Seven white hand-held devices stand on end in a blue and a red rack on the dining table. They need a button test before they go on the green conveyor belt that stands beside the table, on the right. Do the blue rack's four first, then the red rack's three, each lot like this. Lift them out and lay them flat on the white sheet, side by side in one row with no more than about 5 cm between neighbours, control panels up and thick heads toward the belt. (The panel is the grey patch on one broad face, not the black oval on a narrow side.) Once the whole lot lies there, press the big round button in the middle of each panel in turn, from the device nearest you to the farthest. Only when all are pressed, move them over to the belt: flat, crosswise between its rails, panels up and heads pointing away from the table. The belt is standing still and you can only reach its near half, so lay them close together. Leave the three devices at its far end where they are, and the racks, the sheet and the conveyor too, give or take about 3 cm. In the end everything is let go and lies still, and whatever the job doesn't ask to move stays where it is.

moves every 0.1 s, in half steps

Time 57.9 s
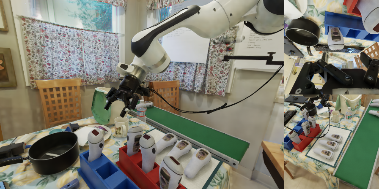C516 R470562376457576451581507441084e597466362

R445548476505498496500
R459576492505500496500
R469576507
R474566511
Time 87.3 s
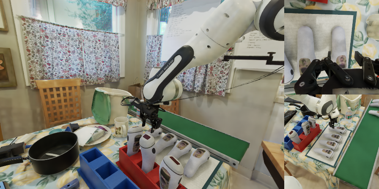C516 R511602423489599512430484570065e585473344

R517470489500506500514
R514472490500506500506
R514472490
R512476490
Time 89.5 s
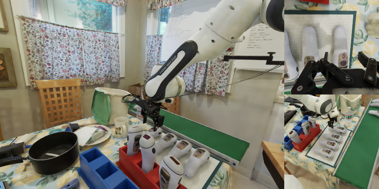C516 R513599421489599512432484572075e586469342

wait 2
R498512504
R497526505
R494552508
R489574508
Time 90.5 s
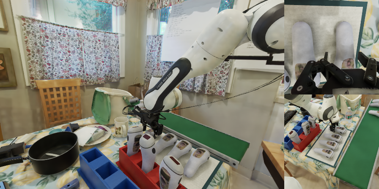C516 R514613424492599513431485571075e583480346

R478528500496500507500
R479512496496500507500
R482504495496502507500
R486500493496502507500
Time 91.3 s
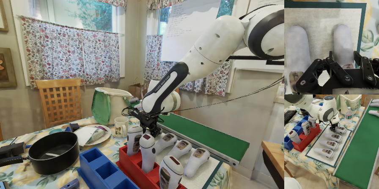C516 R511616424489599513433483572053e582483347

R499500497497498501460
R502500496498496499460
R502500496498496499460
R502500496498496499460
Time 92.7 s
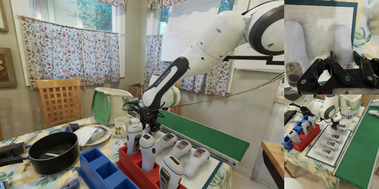C516 R512609430487598514432481571051e584480349

R595404604501502503490
R608432622501502503490e550444560
R606458634501502503490
R596474640501502503490
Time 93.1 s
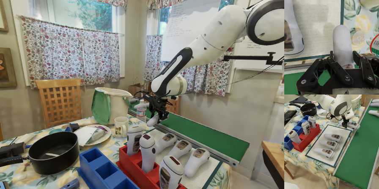C516 R526600450485598516433478571051e590475357

R574480644503502504490
R551482648
R531488656504500505490
R521496664504500505490
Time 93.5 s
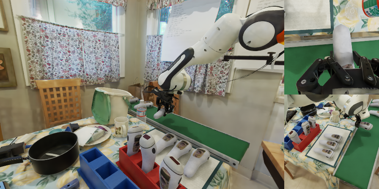C516 R537598473483597518435475572051e596479370

R508504653507500504490
R501508640505498503490
R490528601506498501490
R483544568504496500490
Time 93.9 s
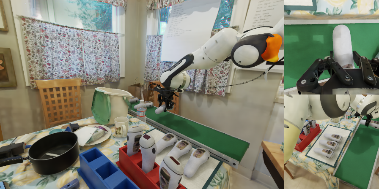C516 R541599492479596520437471572051e602492380

R479548536504496497490
R478546516
R480528508
R482510504
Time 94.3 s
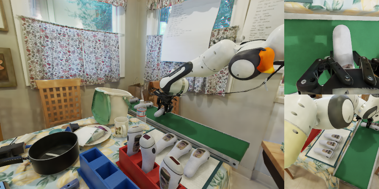C516 R540607495478595520436470570051e603501383

R487496504
R489490503
R493490501
R496492500
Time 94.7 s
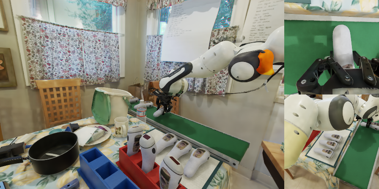C516 R538606495478595520435470570051e603503383

R498494499501502494490
hold
hold
hold
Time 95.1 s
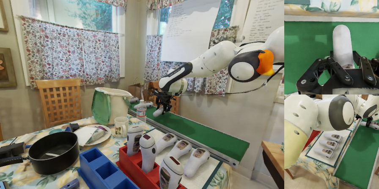C516 R538605495479596521435471571051e603503383

hold
hold
hold
hold
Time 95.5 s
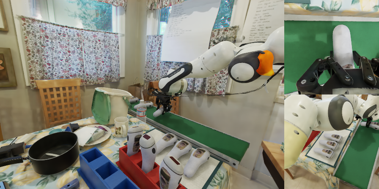C516 R538606495480596521435471570051e603503383

hold
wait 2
R501514503499502502490
R502526505499504502490
R501532507
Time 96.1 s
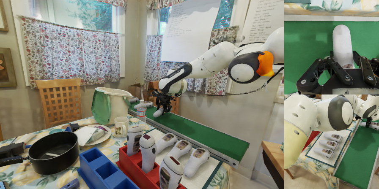C516 R539607495481596521436472571051e603504383

R500534509499504502490
R499524511
R498514512
R498504512
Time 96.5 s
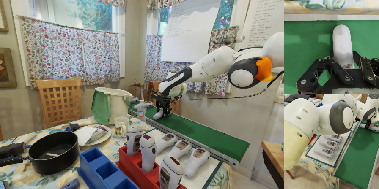C516 R539611495482596521437472572051e604508383

R498498512
R499498511
R500500509
R501500507501502503514
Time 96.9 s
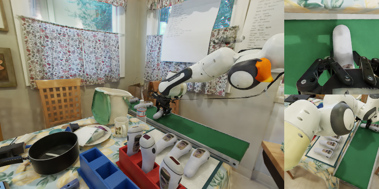C516 R539611496481596521437472572051e604510384

R498502504501500503514
R497502501499500502514
R496502498499500502508
R498506495
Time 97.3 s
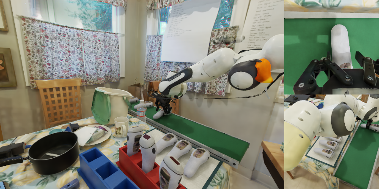C516 R538610497481596522437471572065e605510384

R499508493
R501508494
R500504496
hold
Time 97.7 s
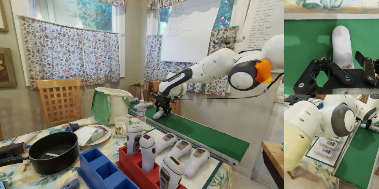C516 R538611496480596521437471572065e605511384

hold
hold
R504494497501500498511
R505490494501500498511
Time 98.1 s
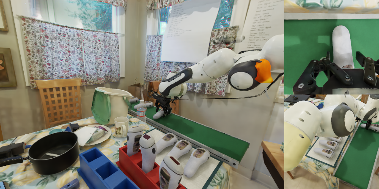C516 R538611496480596521437471572071e605510384

R509480491501500498508
R511472488
R513462484
R513454480
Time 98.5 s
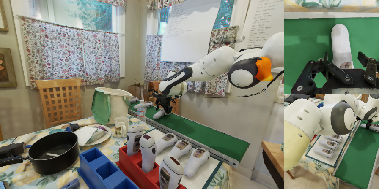C516 R539609497481596522438471573075e604507384

R516438470
R519424460
R516430434497496496500
R512442407494496495500
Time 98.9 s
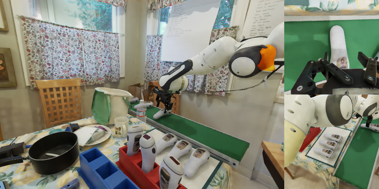C516 R539601494481596522438471573075e602497381

R506464363491496491500
R504480333489494490500
R502488309490494488500
R506488298489496487500
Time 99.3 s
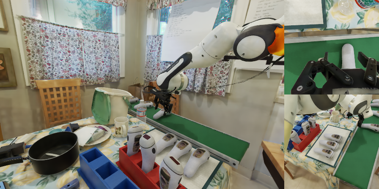C516 R534600474484597516434477572075e596483371

R512486294490498486500
R518482297490500486500
R521480304490500486500
R521478308491500486500
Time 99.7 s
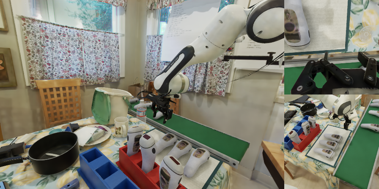C516 R530601444490599509431486571075e591472357

R523478313491502486500
R522478315491502486500
R523478331493502487500
R520478348492500489500
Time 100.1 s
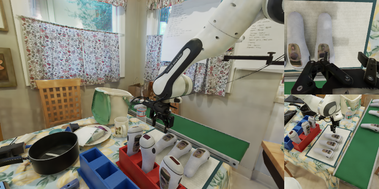C516 R527601417496600503429495571075e590464344

R524478389494502490500
R529478423494502490500
R534484461497504494500
R534488486498504495500
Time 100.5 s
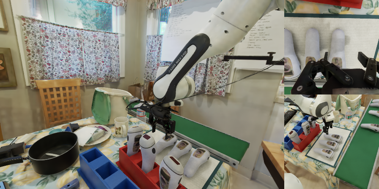C516 R526601404499600500429499570075e590461338

R534488500
R530486502
R526486502
R524484501
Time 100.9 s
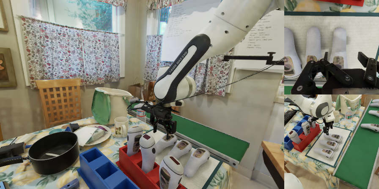C516 R528602405500600500429499570075e590461338

R521484499
R513486496
R505490494
R501496494
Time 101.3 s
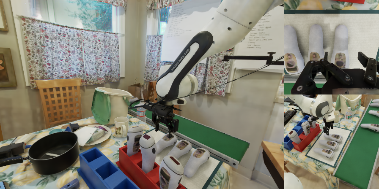C516 R530600404500600500430500571075e591459338

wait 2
R500504504
R499504506
R497504505
R497504505
R498504504
R498504504
R498504504
R498504504
R496504503
R498504504
R496504503
R496504503
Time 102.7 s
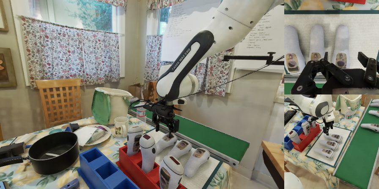C516 R531600404501600500430500571075e591458337

R495502504
R495502504
R495500504
R496500503
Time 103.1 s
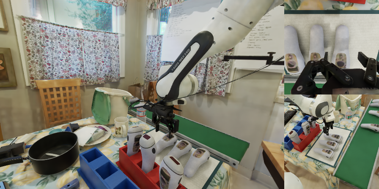C516 R530600404501600500430500571075e591459337

hold
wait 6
R497514501
R496528503
R496554503
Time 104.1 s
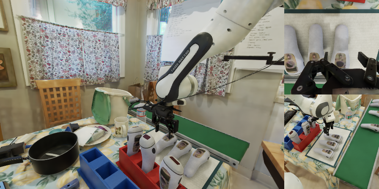C516 R530601405501600501430500571075e590460338

R495576502
R496586500
R493586501
R491570500
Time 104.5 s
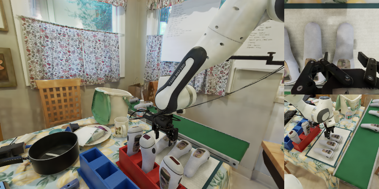C516 R531613405502600502430501571075e587467340

R488552501
R487528500497500505500
R486512497497500505500
R488502496495500506500
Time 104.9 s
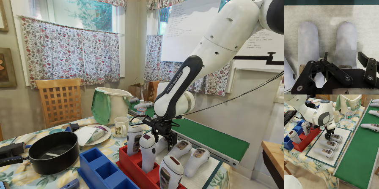C516 R531618405503600502430500571075e585471341

R489498494495500504500
R492498494495500504460
R495498493495500504460
R495500493495500504460
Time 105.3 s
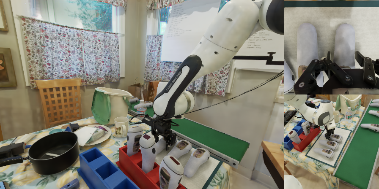C516 R530618405501600501430500572059e585471342

R498500495496500503460
R499498497499500502460
R499498497500500500460
R499498497500500500460
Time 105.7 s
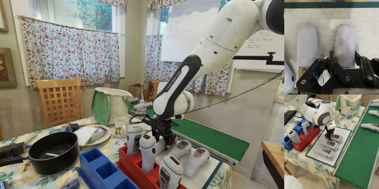C516 R530618405500600500430500572052e585471342

R499498497500500500460
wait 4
R501486498
R501476498
R505442512
R509410525
R523390564
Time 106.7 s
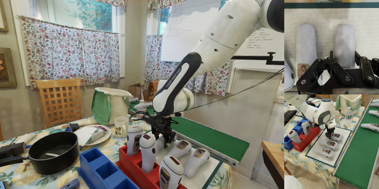C516 R529614408499600501430499572051e586470343

R540382593
R555406628
R565434651
R568462664498500495490
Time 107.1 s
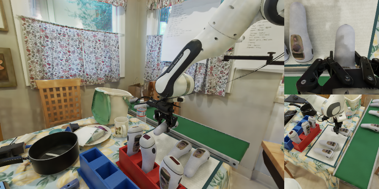C516 R535602426497600500431498572051e591465349

R566478672498500495490
R560490675501500494490
R553498676502500492490
R549502674503500490490
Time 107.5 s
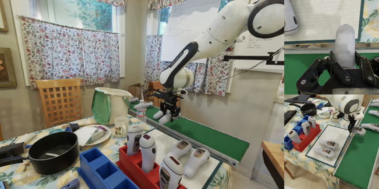C516 R545599451496600498433499574051e595471363

R546504675503498490490
R538506660505498491490
R533508644505498491490
R521524603503498490490
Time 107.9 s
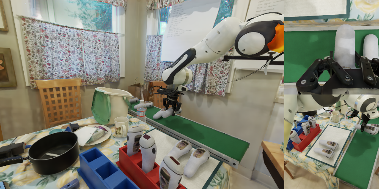C516 R553599474496600498434498575051e600482375

R509542570503496490490
R498548538503496490490
R493546519503496490490
R491530509503498490490
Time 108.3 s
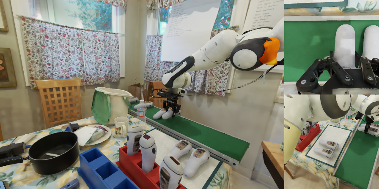C516 R554607479497600498432499574051e602492380

R492510507504498493490
R495496506504500493490
R499490506504502493490
R501488507504502493490
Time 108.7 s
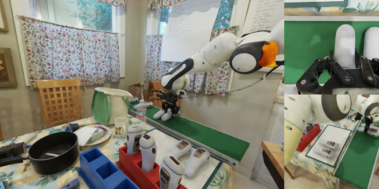C516 R553608480497600499432499573051e602495381

R502490505502502492490
R503492504502502492490
R504496502501502494490
hold
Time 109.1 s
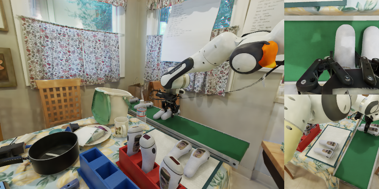C516 R553607480499600500432500573051e602495381

R504502500
R503502499
hold
hold
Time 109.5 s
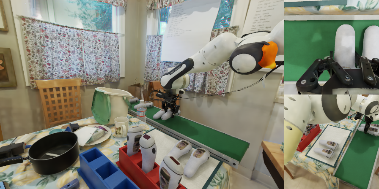C516 R553607480500600500432500574051e602495381

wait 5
R497516501
R498530504
R497538505
R498540508500502500490
R497530510
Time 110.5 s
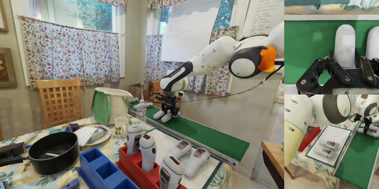C516 R553612480502600499432502573051e601499381

R498518512
R498508512
R499500511
R499500511
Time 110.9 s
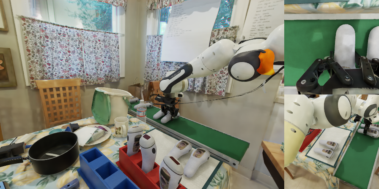C516 R553613480502600500432501574051e602501381

R501500507
R501500507500502504514
R500502504498502504514
R498502504498502504514
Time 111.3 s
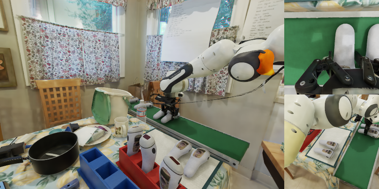C516 R553613482502600500433501574061e602501382

R496502500498500504508
R496506495
R495508493
R497508494
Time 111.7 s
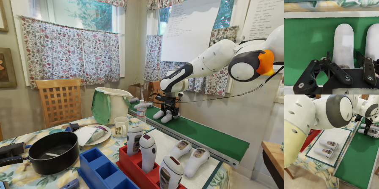C516 R553613482501600500433501574065e603502382

R497504496
hold
hold
hold
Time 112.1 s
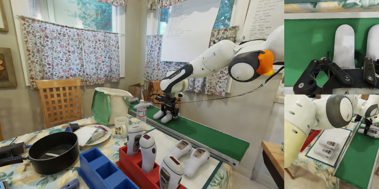C516 R553613481501600499433501574065e603502382

R501494498502500501511
R502490496502500501511
R503482495502500501508
R504472493
